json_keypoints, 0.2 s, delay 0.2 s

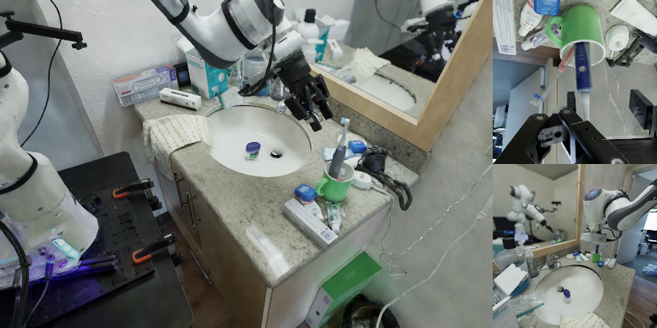R 620 -127 198, 27 -64 -72, 92 39 0, 58. Camera 177 -518 597, 37 62 -70, 87 -50 1
{"arm": {"points": [587.4, -50.2, 284.9, 584.1, -142.0, 198.4, 655.9, -111.3, 198.3]}}

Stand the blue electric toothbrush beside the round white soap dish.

{"arm": {"points": [540.2, -90.7, 259.0, 573.7, -180.6, 177.0, 629.4, -125.9, 177.0]}}
